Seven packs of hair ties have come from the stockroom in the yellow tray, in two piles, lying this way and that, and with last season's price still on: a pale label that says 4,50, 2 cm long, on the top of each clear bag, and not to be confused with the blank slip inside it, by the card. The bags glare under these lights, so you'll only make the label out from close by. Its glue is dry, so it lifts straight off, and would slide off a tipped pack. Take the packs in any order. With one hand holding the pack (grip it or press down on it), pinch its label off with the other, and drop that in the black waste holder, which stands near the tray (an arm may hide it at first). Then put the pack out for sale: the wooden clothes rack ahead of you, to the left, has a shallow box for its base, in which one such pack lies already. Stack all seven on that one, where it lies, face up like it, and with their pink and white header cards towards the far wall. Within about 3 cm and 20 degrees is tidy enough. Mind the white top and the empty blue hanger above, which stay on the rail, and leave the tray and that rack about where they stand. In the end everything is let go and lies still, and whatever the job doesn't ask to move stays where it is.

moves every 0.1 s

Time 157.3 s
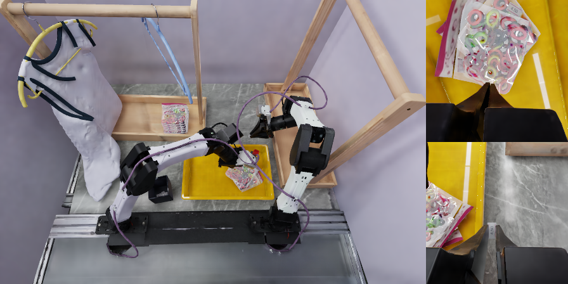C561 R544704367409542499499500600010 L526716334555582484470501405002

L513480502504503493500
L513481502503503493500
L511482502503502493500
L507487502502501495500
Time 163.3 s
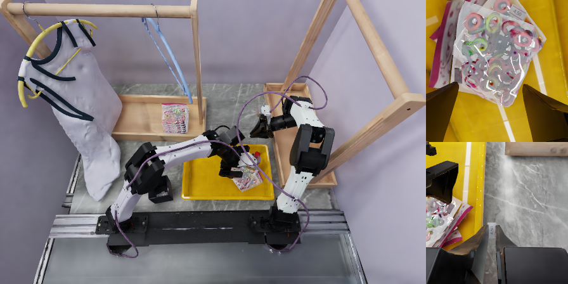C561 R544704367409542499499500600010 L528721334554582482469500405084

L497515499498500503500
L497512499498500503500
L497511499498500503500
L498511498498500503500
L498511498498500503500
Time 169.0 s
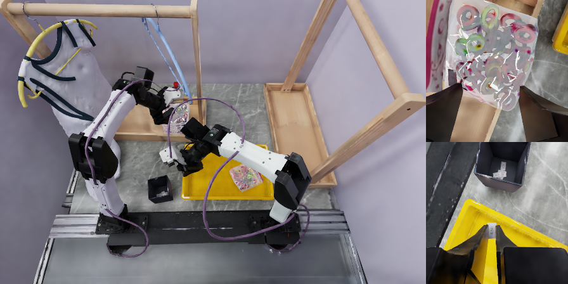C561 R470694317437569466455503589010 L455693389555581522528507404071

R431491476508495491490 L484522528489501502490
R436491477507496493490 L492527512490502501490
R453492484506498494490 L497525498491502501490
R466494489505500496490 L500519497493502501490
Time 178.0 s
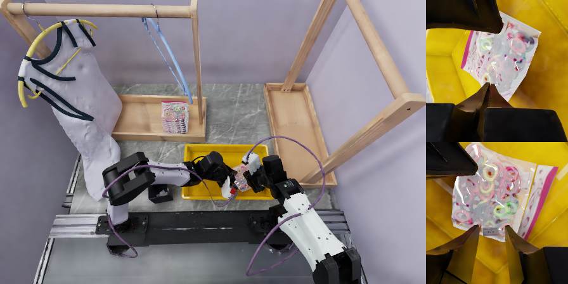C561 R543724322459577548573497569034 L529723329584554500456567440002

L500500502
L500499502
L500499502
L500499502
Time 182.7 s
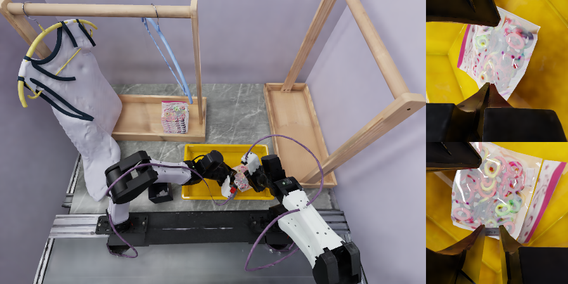C561 R543726322460580544573499569019 L529726330583556499455567441002

hold
hold
hold
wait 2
R500493503505500501490
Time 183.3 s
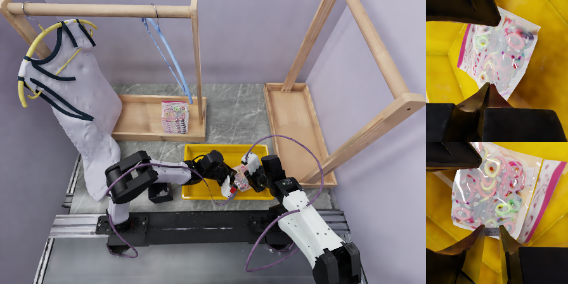C561 R543726321460580544573499568019 L529726330583556499455567441002

R499484506510500503490
R503467500513500506490
R506451494514500509490
R513448479510498510490 L500495500500500499500
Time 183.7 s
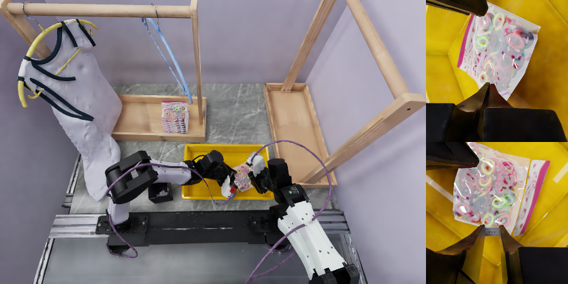C561 R546719320458572555576495564019 L529726330583556499455567441002

R515447468506495511490 L501490500501500498500
R509460466502492509490 L503472501503500495500
R500474466500488507490 L505454503504500491500
R487483474501483505490 L507452504496503500500
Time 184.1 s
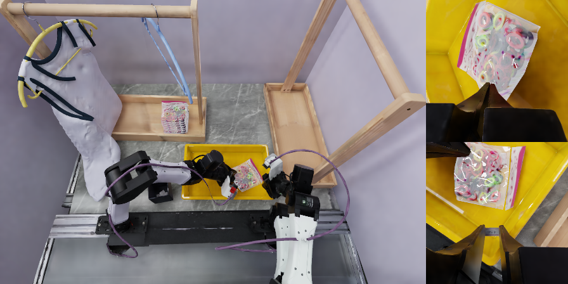C561 R553709313458569559581500559019 L529725330582557499454566440002

R484485484503484504490 L509451506487505507500
R486486494505487503490 L513455507479508513500
R490486500506490502490 L507471503472511517500
R493485503506492502490 L497499493466514522500
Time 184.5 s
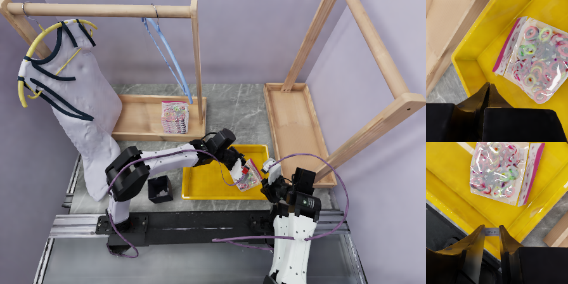C561 R551709309452569554576502565019 L538708338579561489448555435002

R494485505506494502490 L488522484462517527500
R495487505505495502490 L484524479463518524500
R497492504504498501490 L485512478466517519500
R499496502 L485499476473514511500
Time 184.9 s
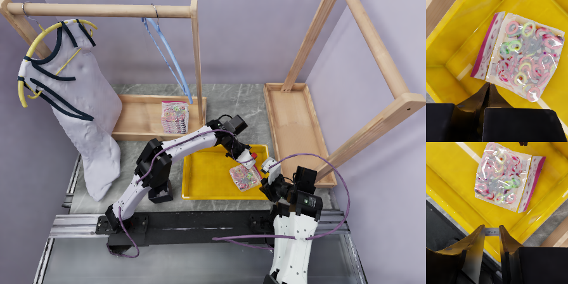C561 R549706310448566554573501569019 L539716340560571463431522431002

R500498502 L486492477479511507500
R501499502 L486489477485508503500
R501499502 L491487481489506500500
R502499502 L494488486492504498500
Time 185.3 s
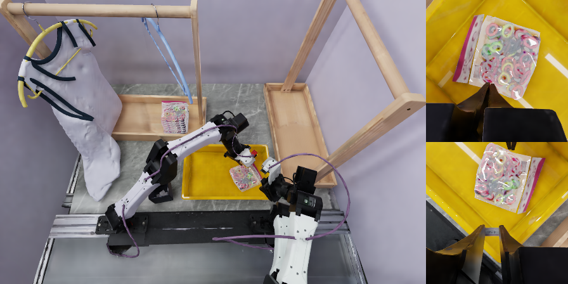C561 R549705310448565555572500569019 L535717336552571452426508433002

L498487490494503496500
L502487493495502495500
L503488495496502495500
L502489497498501496500
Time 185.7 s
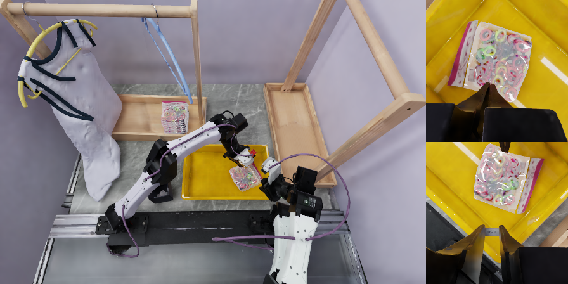C561 R549705311448565555572499569019 L535716334552568448425506434002

L502491499499501496500
L501495500
L501497500
L500497501
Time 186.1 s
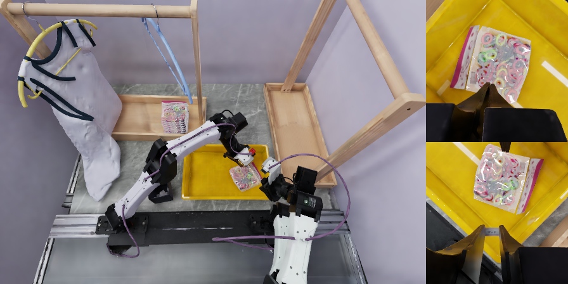C561 R549705311448565556572499569019 L535715334553565446425507435002

L500498500
L500498501
L500498501
hold
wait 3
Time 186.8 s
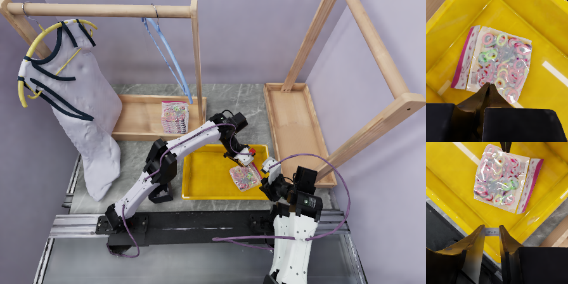C561 R549705311448565556573499569019 L535715334553565446425507435002

L499498500
L500497500
L500497500
L500497501
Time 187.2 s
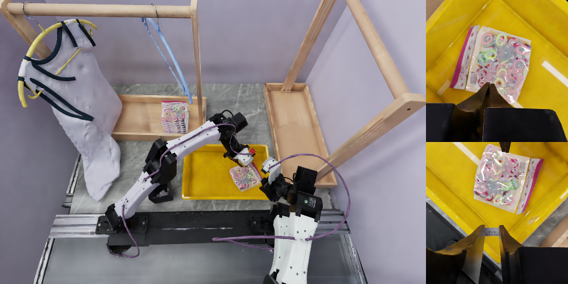C561 R549705311448565556573499569019 L535715334553565446425508435002

L500498501
hold
hold
hold
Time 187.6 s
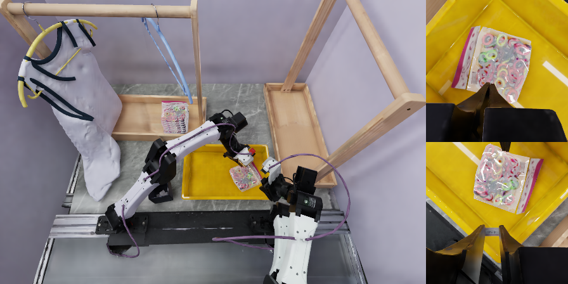C561 R549705311448565556573499569019 L535714334554565446425508435002

L499508500499500502540
L498514501499500503540
L498519501498500504540
L498519501498500504540
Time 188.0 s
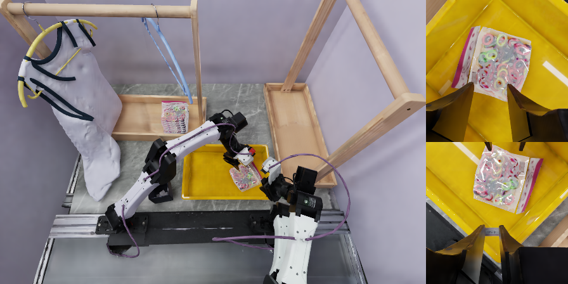C561 R549705311448565556573499569019 L535714334554565446425508435051

L497522500498500505540
L497525500497500505526
L497528500497500506505
L496531499497500506500
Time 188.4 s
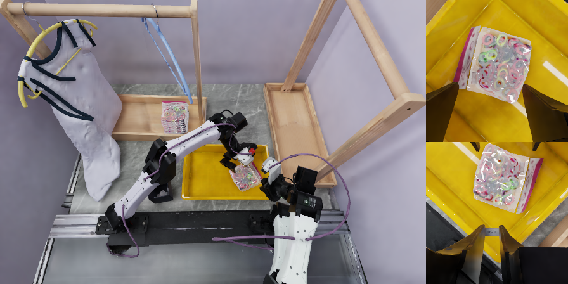C561 R549705311448565556573499569019 L535714334553565446425508435084

L496534499496500507500
L496537499496500507500
L496537499496500507500
L496534499496500507500
L496531499496500506500
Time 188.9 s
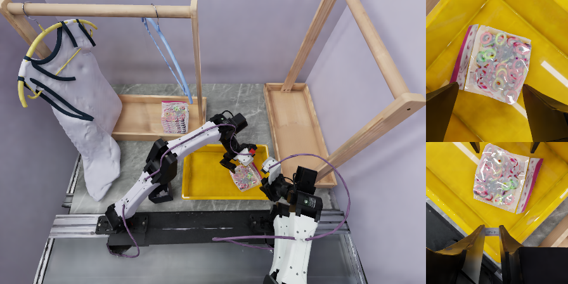C561 R549705311448565556573499569019 L535716334553566446425507435084

L496530499497500506500
L496529499497500506500
L496529499497500506500
L496527499497500506500
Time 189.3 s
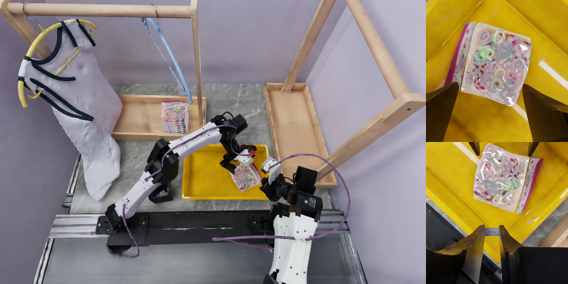C561 R549705311448565556573499569019 L535720333551566445425503434084

L497519500498500504500
L498507500
L500497501
L500493501
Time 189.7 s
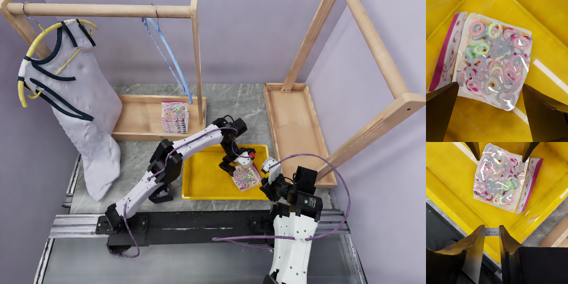C561 R549705311448565556573499569019 L534725333549567444424500434084

L501493501
L501493501
L501493501
L501493501
L501494501
L501494501
L501494501
L501494501
L500498500
L500502499500500500500
L499505499
L498505498
L498508498499500502500
L497510497
L497512497498500503500
L497514497498500503500
L497513497498500503500
L497513497498500503500
L497513497498500503500
L497513497498500503500
L497513497498500503500
L497513497498500503500
L497513497498500503500
L497512497498500503500
L497512497498500503500
L497511497498500502500
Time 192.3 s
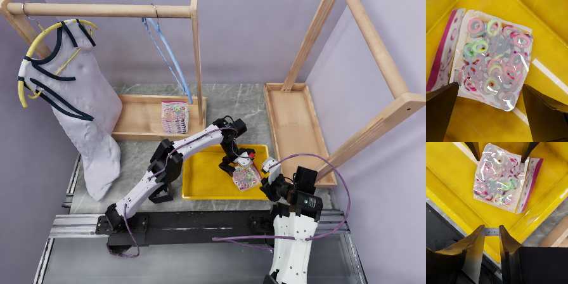C561 R549705311448565556573499569019 L533727333548567443425498434084

L498508498
L500503499
L502499501
L503497501
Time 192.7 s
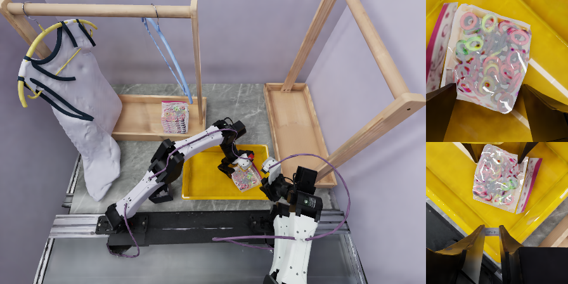C561 R549705311448565556573499569019 L533729333546567442425496434084

L503496501
L503496501
L503496501
L503496501
L502497501
L502497501
L502497501
L501497500
L501497500
L501497500500500500476
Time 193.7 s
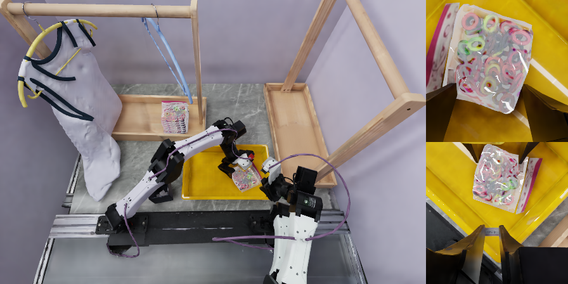C561 R549705311448565556573499569019 L533729333547567443425496434081

L501497500500500500476
L501497500500500500482
L500499499500500500487
L499500499499500500487
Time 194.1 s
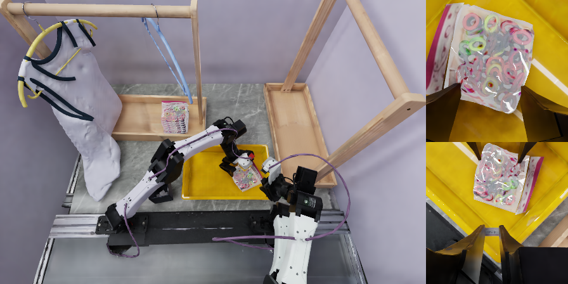C561 R549705311448565556573499569019 L533729333548567443425498434074

L499500499499500501487
L499500498
hold
L499502499
L499503499
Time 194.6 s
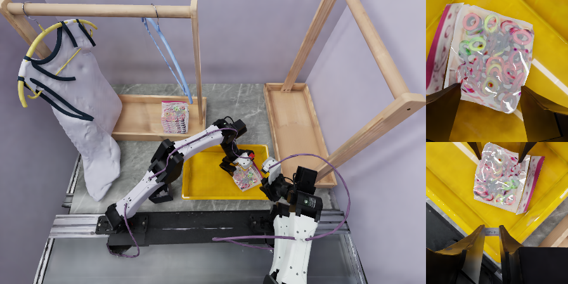C561 R549705311448565556573499569019 L534728333548567443425498434074

L499503499
L500502499
hold
hold
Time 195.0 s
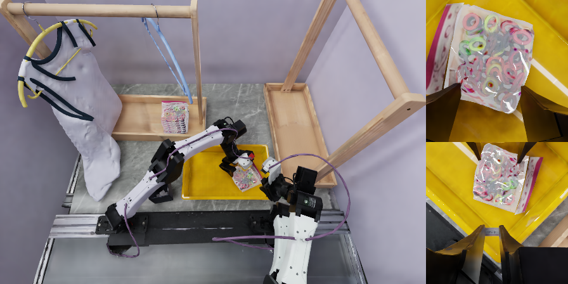C561 R549705311448565556573499569019 L533729333547567443425497434074

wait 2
R494497500 L502488501502500497490
R488494499501500501490 L503476502503500495490
R471484500505501504490 L489458502503497495490
R459474503509504507490 L474441502502494495490
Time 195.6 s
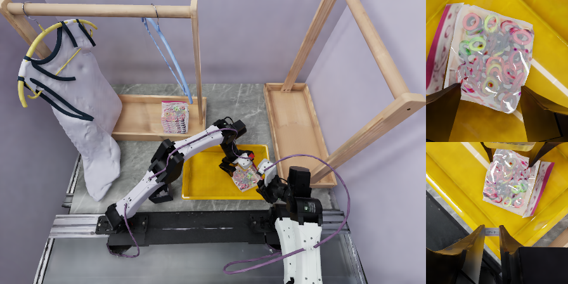C561 R543704307443565550565498576019 L532728332546567442425495434074

R446465508512510511490 L451431504502490494490
R441459518512521516490 L439425511504486491490
R436453528514530520490 L430434515504483490490
R426447531516532523490 L429447515503482490490
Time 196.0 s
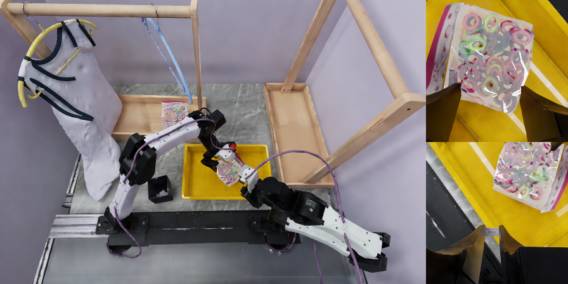C561 R526699304438562548558494582019 L511709335556567450435498424074

R415441527518528526490 L430460514502482491490
R413438526518526528490 L430467513501482492490
R416442525514523528490 L430467518501480493490
R415445519512517526490 L431465522502479493490
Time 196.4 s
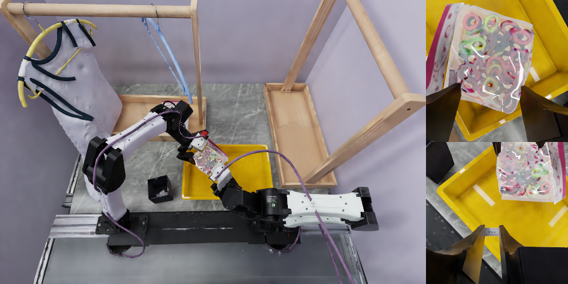C561 R501691308442549565570489571019 L488700342568564465453501412074

R412455511509511522490 L434465530502478494490
R412465506507507519490 L437468533500478496490
R413476504504505516490 L446474541499477498490
R415486501503504514490 L453474550499476499490
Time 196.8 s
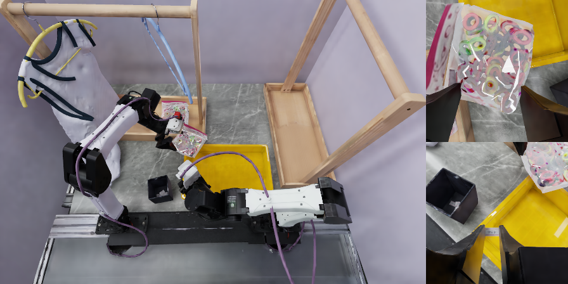C561 R474688311442542569573491567019 L468691356576563485478502402074

R421494500502503512490 L462476560500475500490
R427499498502503511490 L465485567497473502490
R443497498501503510490 L468499569494473504490
R455493498501503510490 L468506573494472505490
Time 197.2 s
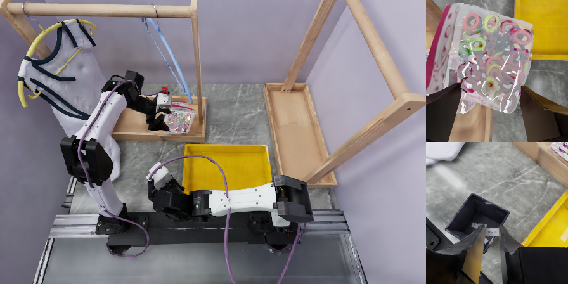C561 R453694311441542569574492567019 L459686377578563503503501400074

R474487498501503509490 L473515564495475505490
R486484498502503509490 L476521556497477505490
R493484498502503508490 L484523536498484505490
R495485498502503507490 L489521525500489504490
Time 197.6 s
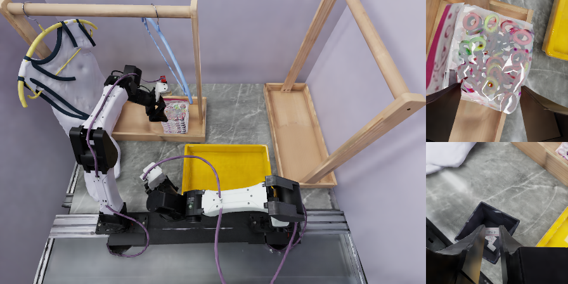C561 R449694312440540569574494567019 L454693390574567512522493403074

R496486498502503507490 L492513517502493503490
R496486498502503507490 L494509513502495502490
R496487498502502506490 L494508509502496502490
R498490499501502504490 L494508507501497502490
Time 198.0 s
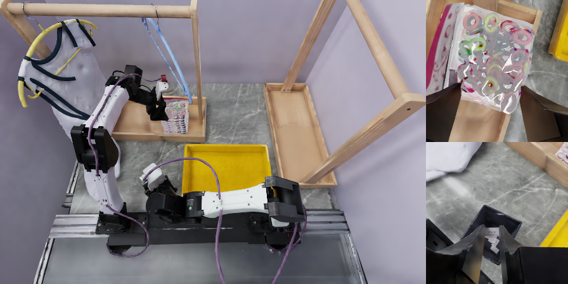C561 R448691311440537571575496566019 L454694392573567514525494403074

R499493501 L494508506502497502490
R500496501 L494508506501498502490
L494508505501498502490
L494507504501498502490
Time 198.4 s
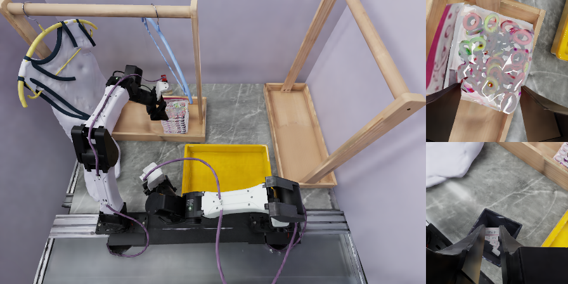C561 R447690311440535572576497565019 L453695393572567515526494404074

L495505503
L496503502
L498499501
L500498500
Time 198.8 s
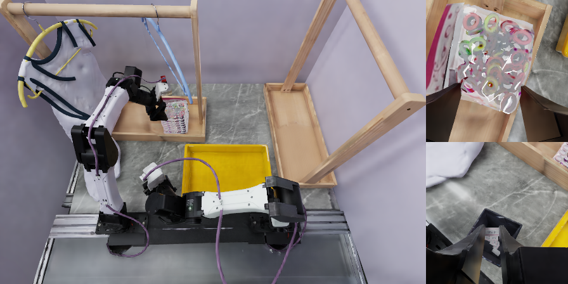C561 R447690311440535572576497565019 L452697394571568517527495404074

L501498499
L501498499
L501498499
L501498499
L500498499
L500498499
L501498499
L500498499
